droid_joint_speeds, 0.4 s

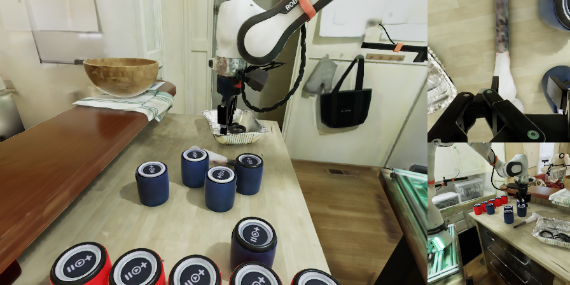R joints -4 22 5 -111 -7 134 -3, 626 0 153, 2 -6 -100, -15 99 -6, 57. Camera 372 624 440, 38 -80 -45, -89 -45 4

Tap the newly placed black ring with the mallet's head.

[-0.01, 0.17, -0.02, 0.09, -0.02, 0.09, -0.04, 0.34]
